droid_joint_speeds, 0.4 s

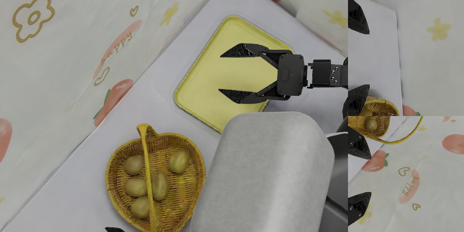R joints 78 -22 -24 -145 -8 -15 19, 249 -221 255, 84 46 -28, 53 -81 27, 64. L joints 58 15 4 -144 12 26 3, 279 233 106, 82 -11 -56, -15 -99 -2, 92. Camera 169 59 1116, 12 -17 -98, -81 -59 0

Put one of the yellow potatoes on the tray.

[-0.68, -0.34, 0.70, 0.27, 0.98, 0.25, 0.00, 0.31, 0.00, 0.00, 0.00, 0.00, 0.00, 0.00, 0.00, 0.00]
